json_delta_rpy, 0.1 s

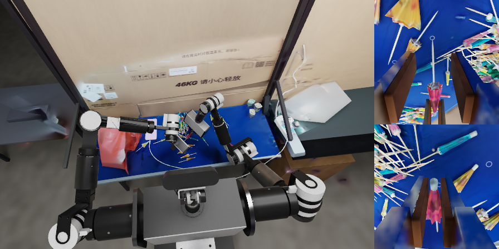R 483 -52 95, 11 22 -97, -75 -62 -22, 9. L 424 15 102, 39 -14 -91, 75 63 23, 26. Camera -160 13 1218, 53 -3 -85, -11 -99 -3

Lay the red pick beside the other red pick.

{"right": {"position": {"x": -0.8, "y": 0.6, "z": -0.1}, "grip": 0.08}}
